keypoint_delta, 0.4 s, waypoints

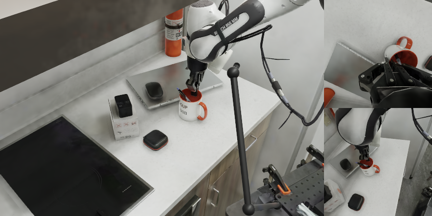R 124 728 942, 0 100 0, -47 0 -88, 5. Camera 812, 0 65 76, 100 0 0

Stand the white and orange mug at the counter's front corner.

R522469503501501493499501506
